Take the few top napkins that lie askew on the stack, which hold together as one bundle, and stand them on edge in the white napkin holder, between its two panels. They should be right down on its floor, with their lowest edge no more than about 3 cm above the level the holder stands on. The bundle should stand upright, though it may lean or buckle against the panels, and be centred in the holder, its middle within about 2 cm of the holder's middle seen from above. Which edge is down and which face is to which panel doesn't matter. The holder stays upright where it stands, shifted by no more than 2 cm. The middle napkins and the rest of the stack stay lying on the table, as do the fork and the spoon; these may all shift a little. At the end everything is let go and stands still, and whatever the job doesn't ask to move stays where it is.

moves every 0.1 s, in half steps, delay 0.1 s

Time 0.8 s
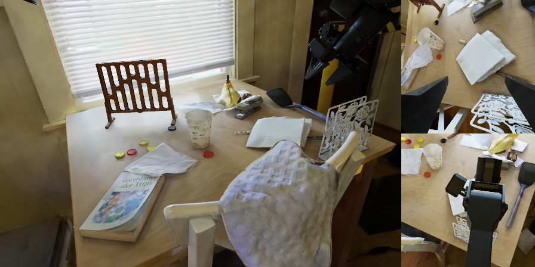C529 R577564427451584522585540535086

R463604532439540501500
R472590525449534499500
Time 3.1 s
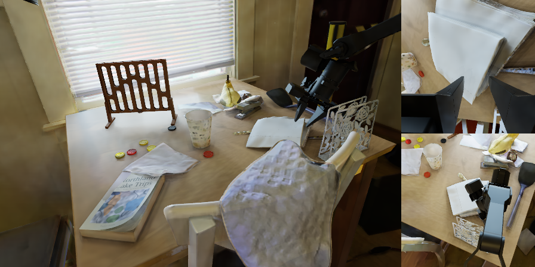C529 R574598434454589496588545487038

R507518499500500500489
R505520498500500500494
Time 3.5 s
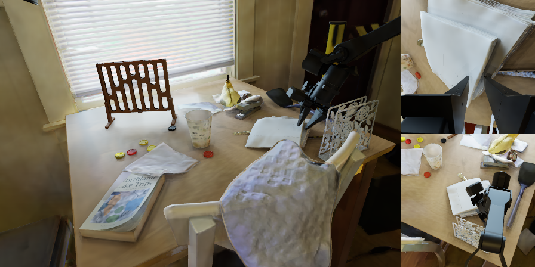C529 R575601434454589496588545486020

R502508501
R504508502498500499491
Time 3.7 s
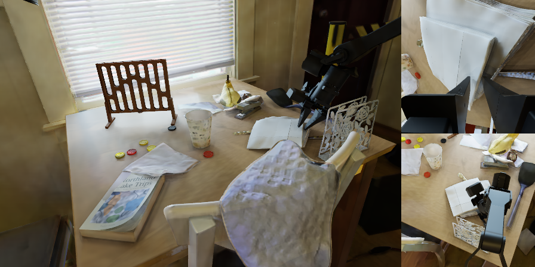C529 R575601434453588497588546486015

R504506502
R502506501500500500488
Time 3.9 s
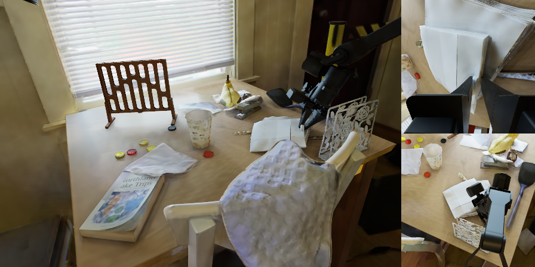C529 R575602435453588496588546486011

R501502498500500500491
R501502498500500500493
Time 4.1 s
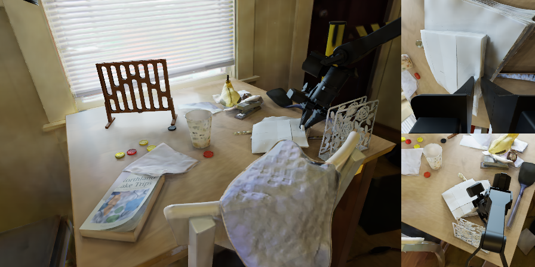C529 R575602435453588496588546486007

R501502498501500498494
R503504499499500497494
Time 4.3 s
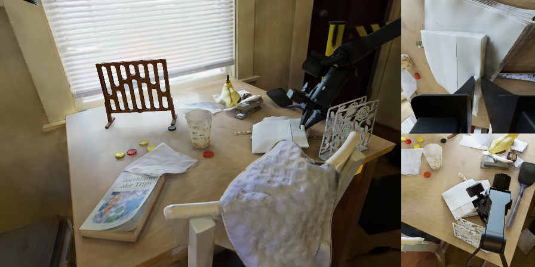C529 R575602435453588497588546486007

R497496501
R495488502
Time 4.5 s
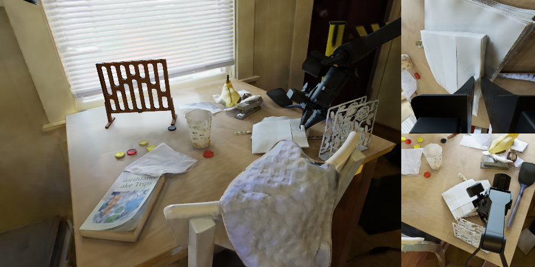C529 R575602435453588496588546486007

R491480505
R487474505
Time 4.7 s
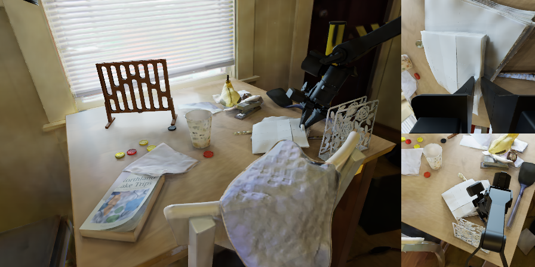C529 R575601435454589496588545486007

R490478504
R488480504
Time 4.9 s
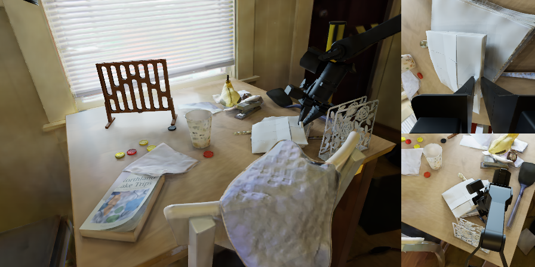C529 R574598435454589496588545487007

R487476505
R486470507
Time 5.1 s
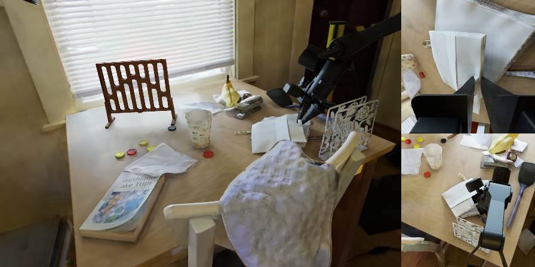C529 R573597436454589496588545487007

R490478504
R490478504
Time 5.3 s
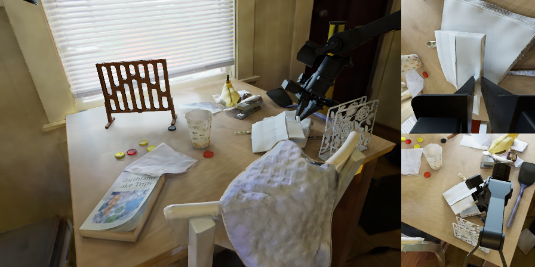C529 R571594437454589496588545487007

R489476506
R485472505
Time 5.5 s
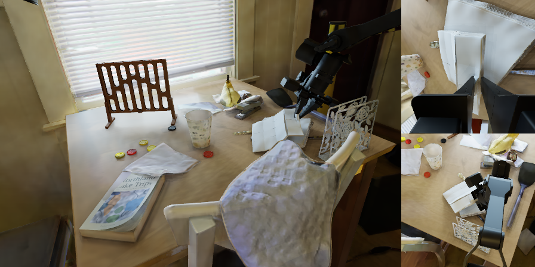C529 R570592437454589496588545486007

R489476506
R494488504
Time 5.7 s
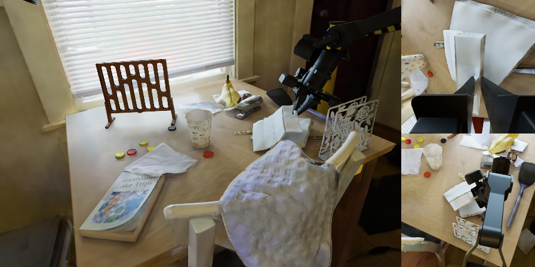C529 R569590438454589496588545487007

hold
hold
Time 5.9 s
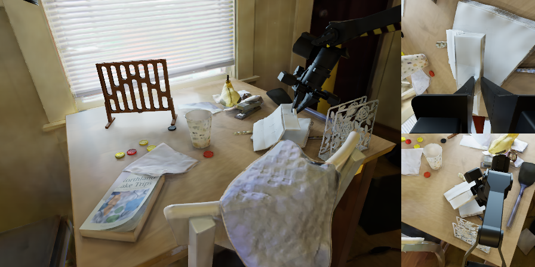C529 R568589438454589496588545487007

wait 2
R501492498500502500494
R505472493500510500494
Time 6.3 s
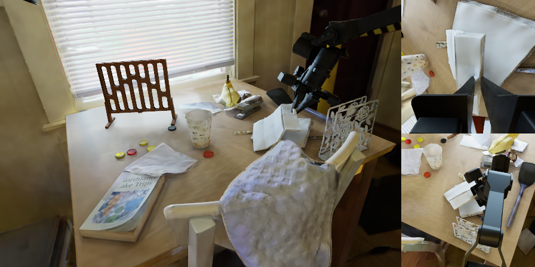C529 R568589438454589496588545486007

R512446486501518498494
R521424476500528496494
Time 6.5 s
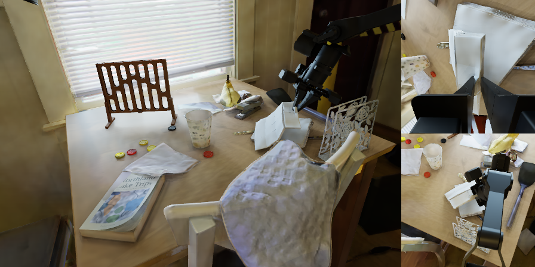C529 R569585437455589498588545483007

R529404466500536496494
R541392458499542497494
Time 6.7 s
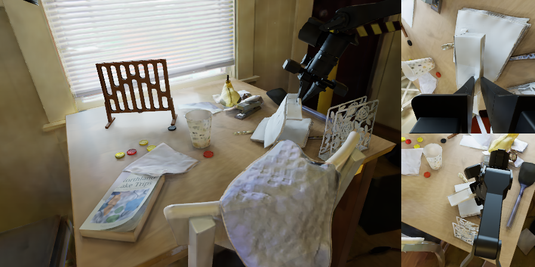C529 R571577435456590503586543474007

R551384449500548500494
R560384442499552502494
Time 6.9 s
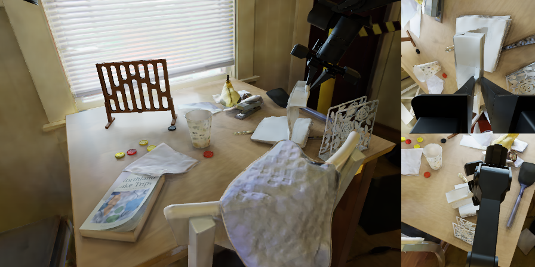C529 R575565430458590510582542461007

R567386437500552504494
R575394433500552506494
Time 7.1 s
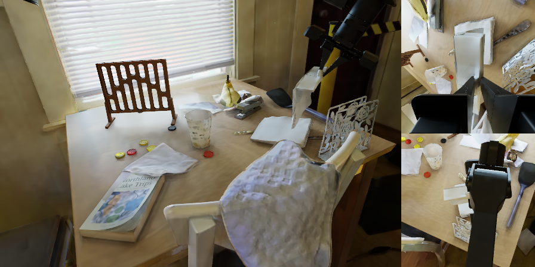C529 R581553425460590517573543447007

R581404434501550507494
R580418436503546510494
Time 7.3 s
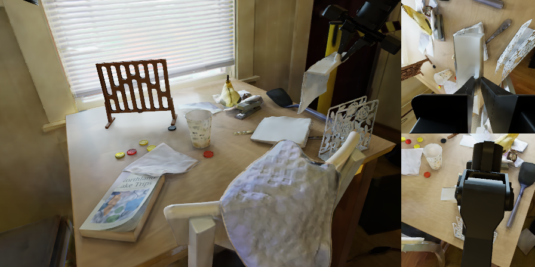C529 R589543418462589525561544435007

R575432442502542512494
R563448452503534510494
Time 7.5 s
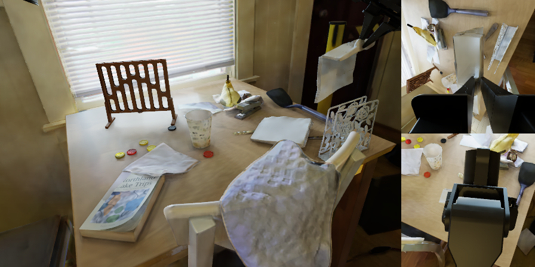C529 R597534412464588532549547426007

R549464464503526508494
R531480478502516505494
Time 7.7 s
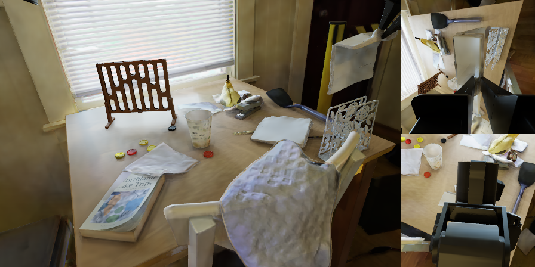C529 R603530407465586537539549422007

R513492490499506502494
hold
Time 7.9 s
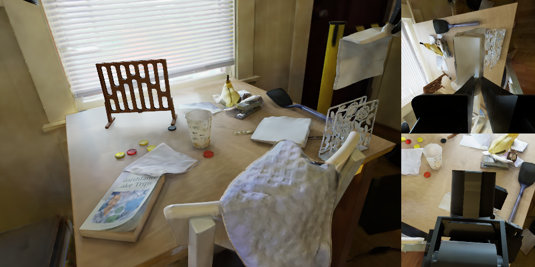C529 R605528406465585539534550421007

hold
hold
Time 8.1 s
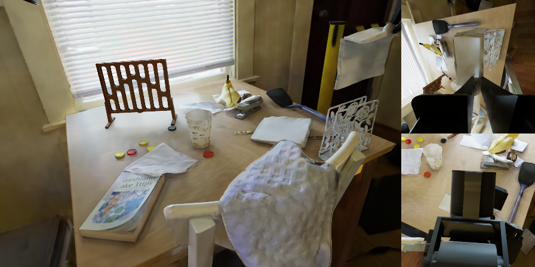C529 R606528405466585539534550420007

hold
R498510499499500502494
R498516499
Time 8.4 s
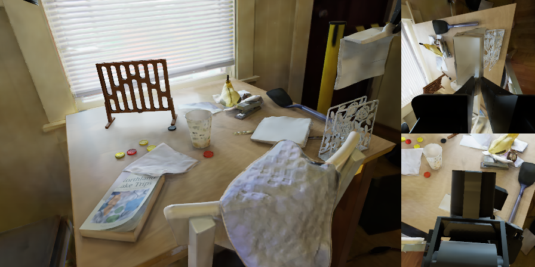C529 R606528405466585539534550420007

R496524498498498504494
R496526498
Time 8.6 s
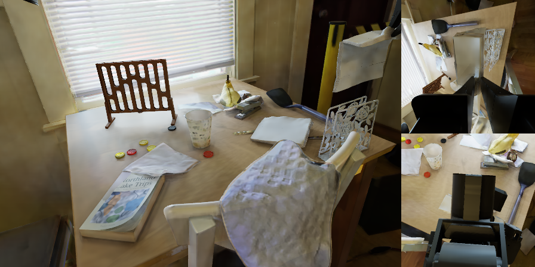C529 R605530405465585539534550420007

R494528498498498506494
R494528498
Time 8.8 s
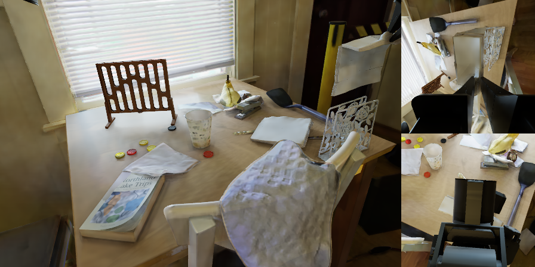C529 R605533405463585538534550420007

R496528498500500504494
R495526496500498506494
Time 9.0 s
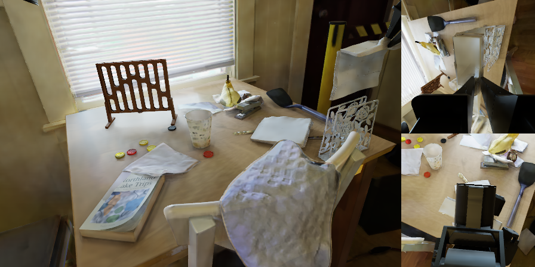C529 R604536405462585537533550420007

R496528498
R496528498497498503494
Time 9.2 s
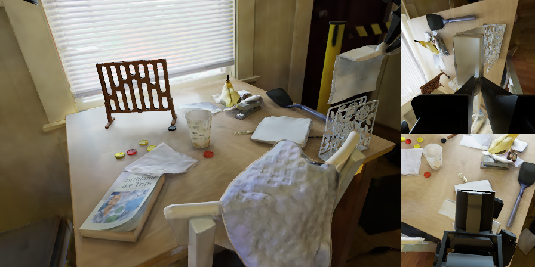C529 R604538405460584537533551420007

R498528499494500500494
R498528499492500499494
